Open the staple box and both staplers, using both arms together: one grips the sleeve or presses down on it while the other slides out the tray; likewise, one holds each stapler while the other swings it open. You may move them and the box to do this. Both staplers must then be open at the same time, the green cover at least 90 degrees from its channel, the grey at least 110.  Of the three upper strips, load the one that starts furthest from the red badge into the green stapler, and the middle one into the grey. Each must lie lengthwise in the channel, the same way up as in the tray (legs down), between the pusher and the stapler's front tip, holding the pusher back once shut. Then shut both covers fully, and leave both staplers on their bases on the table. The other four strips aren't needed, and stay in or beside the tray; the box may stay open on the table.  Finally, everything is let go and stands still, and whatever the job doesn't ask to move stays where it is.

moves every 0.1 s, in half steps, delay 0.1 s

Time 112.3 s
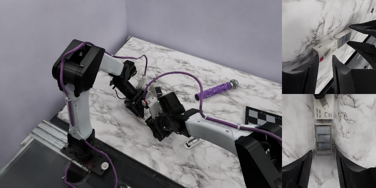C552 R515677337461583540571500571045 L500675356563569466551429451025

R499480503503500501500 L486492508
R498452505506500503500 L477484513
R497422506510500506500 L474476519
R496406509513500507500 L477474520506504499500
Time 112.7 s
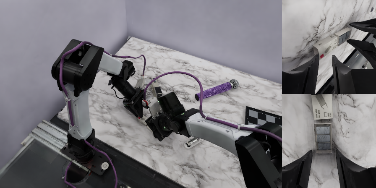C552 R515676337461583540571500570045 L497674356563569465553429454025

R513396511522512511500 L475470516506506499500
R531398510526524513500 L469468515504506500500
R551414506528536514500 L476448511512506500500
R565430505527544515500 L486428508520506503500
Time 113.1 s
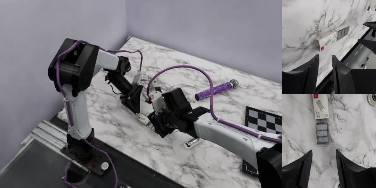C552 R519663336461577549575496566045 L494669359564569467553429454025

R545452514521536513500 L494440501518506504500
R542454518523536512500 L510462490523506517500
R545452518527538515500 L523494476523506533500
R559448511529544516510 L533514461526504545500
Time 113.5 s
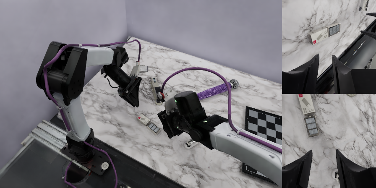C552 R526659335467572561585494553045 L496658358563573472552435445025

R567436513533550518510 L537522463533498550500
R566428520536552519508 L531532473540492551530
R565430521536552519500 L530542483545486551530
R565444518532550516500 L529554490548484549523
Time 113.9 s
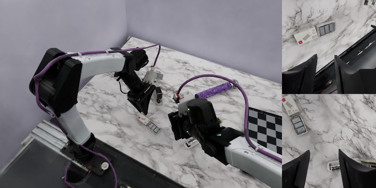C552 R536653334478562575594493533055 L504658348545587480558454433054

R563454517527548515500 L527560499548482544500
R551462517523540512500 L519556510543482535500
R542464518520534512500 L515550519539482529500
R534466515519528510500 L512550521534484524500
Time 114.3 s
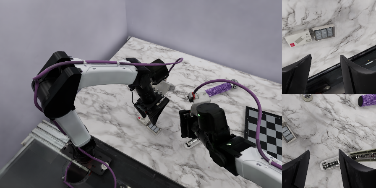C552 R545650334491554584599494514055 L509662343531595498565477428055

R530468513517524509500 L509550520532486524500
R525468511517522509500 L507550517526490522500
R522470511516518507500 L506546515524490519500
R518474511513514507500 L502538520520492514500
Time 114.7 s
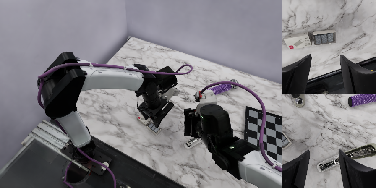C552 R547648334496551586600495507055 L511665342525597505568486428055

R518474511513514507500 L504536519520492514500
R518474511513514507500 L504536516520494514500
R518472508514516508500 L508538514520494516500
R517474509513514507500 L506534515519496513500
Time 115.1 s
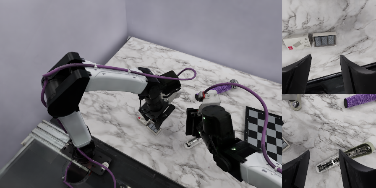C552 R549647334499549587600496503055 L511667341521597509569492428055

R512476509511512508500 L505528520517494509500
R509480511510508506500 L505522525517494506500
R508482509507506505500 L505520525515496506500
R507484508507506505500 L504520523515496506500
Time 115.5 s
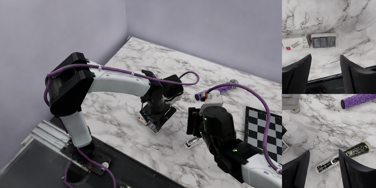C552 R550646334501548588600497501055 L511668341519598511570495429055

R505482509507506505500 L503520521513498507500
R504484507507506505500 L502518520512498505500
R501488506506504503500 L501512513509498504500
R502492503 L499504510505498502500
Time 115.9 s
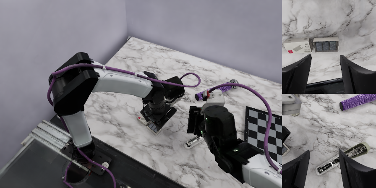C552 R550644335502545589600498498055 L512671343517597516570499429055

L497502504
L496502500
L496502497
L496502497
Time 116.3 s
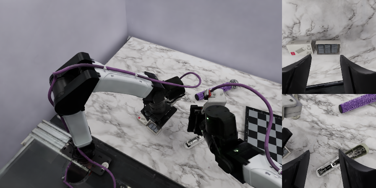C552 R551644336503544590600499498055 L512671344517597518571501429055

L496502497
L496502497
L496502497
L495502496
L497502495
L497502495
L496502497498500501486
L496502497498500501486
L498500497498500501489
hold
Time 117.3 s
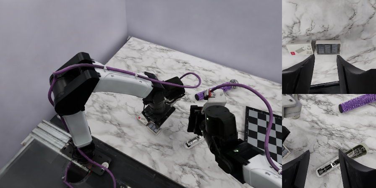C552 R551644336503544590600499498055 L512671344517597517571501429042

hold
hold
L502506499
L504512500
L507514501
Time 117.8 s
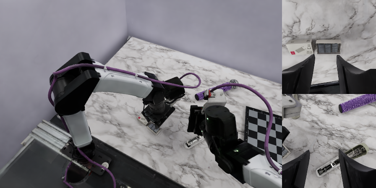C552 R551644336503544590600499498055 L512671344516597517571501429042

L509516500
L513516502
L514514501503500494500
L515512503503500494500
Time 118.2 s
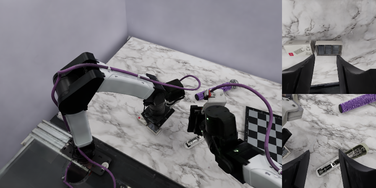C552 R551644336503544590600499498055 L511674343514598516571502430042

L515506503503500494500
L515502503503500494500
L514500504503500494500
L513500502
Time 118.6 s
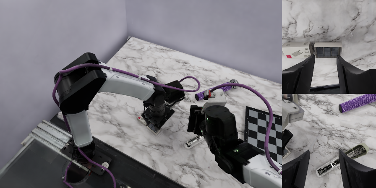C552 R551644336503544590600499498055 L511675343514598516571501430042

L511498503
L511498503
L508498502
L504498503
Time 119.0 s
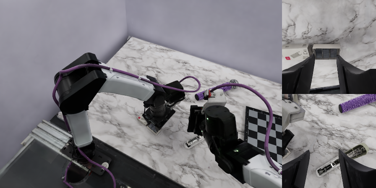C552 R551644336503544590600499498055 L513675343516597517571500430042

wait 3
L498500501
L498504501
L498506501
L501506502
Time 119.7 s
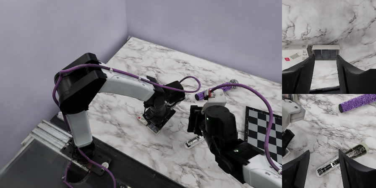C552 R551644336503544590600499498055 L513676343517597517571500430042

L501508502
L502508503
L501508502
L501506502
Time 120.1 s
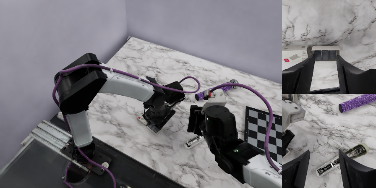C552 R551644336503544590600499498055 L513676343517597517571500430042

L499506503
L498506501
L498506501
L498506501
L498504501
L498504501
